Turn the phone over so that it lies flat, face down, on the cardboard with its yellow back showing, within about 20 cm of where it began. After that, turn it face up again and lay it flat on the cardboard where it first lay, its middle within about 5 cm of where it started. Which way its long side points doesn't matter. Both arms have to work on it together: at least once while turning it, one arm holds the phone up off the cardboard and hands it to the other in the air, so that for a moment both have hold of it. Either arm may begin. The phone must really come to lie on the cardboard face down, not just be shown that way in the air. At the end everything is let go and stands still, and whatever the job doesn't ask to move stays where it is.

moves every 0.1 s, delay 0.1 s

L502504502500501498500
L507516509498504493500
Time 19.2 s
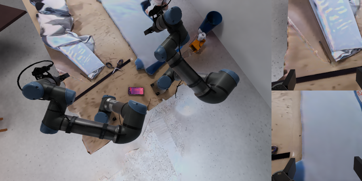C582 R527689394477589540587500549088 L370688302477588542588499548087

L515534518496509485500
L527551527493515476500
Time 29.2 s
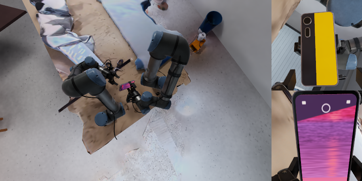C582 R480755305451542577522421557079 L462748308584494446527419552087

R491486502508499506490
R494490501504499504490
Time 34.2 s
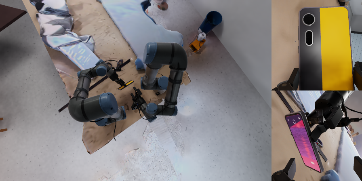C582 R490748292448533579527419551087 L474765300564554445549417475079

L498515503520508506490
L498514503520507506490
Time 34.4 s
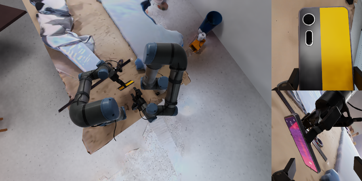C582 R490748291448533579527419551087 L473768300558566452551425459079

L498514503520507506490
L497514503521507506490
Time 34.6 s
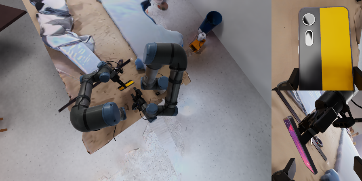C582 R490747291448533579527419551087 L473771301553573458552432448079

L498514503521507505490
L498514503521508505490
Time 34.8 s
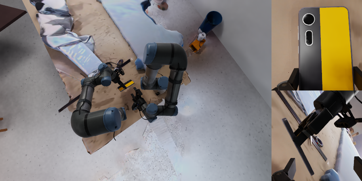C582 R490747291448533579527419551087 L472773301549580466552442437079

L498514503520507506490
L498514503520507506490
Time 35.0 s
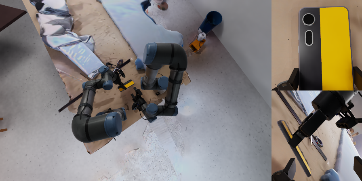C582 R490747291448533579527419551087 L472776302545585474550452428079

L499509502513504504490
L499508502512505503490
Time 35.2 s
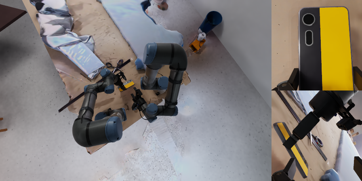C582 R490747291448533579527419551087 L472779302541589483549462421079

L499508503512505504490
L499510502514505504490
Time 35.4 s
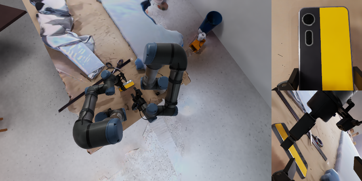C582 R490747291448533579527419551087 L472780302539591487547468418079

L499509502512504503490
L499508502511504503490
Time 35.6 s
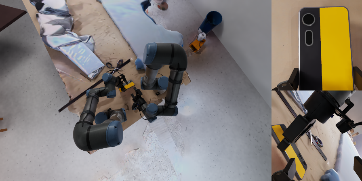C582 R490747291448533579527419551087 L472781303537593493546475415079

L499508502510504503490
L499506501509503503490
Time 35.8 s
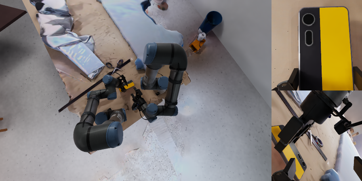C582 R490747291448533579527419551087 L471783303536593498544481412079

L499506501508503502490
L499505501507502502490
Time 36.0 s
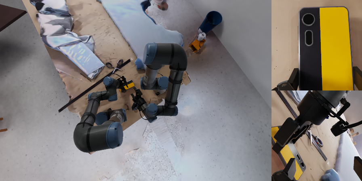C582 R490747291448533579527419551087 L471785303534594504542488410079

L499505502506502502490
L499505501505502502490
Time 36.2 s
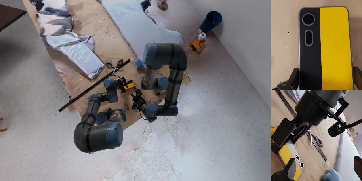C582 R490747291448533579527419551087 L471785303533594506541492409078

L500505501505502501490
L500504500505502501490
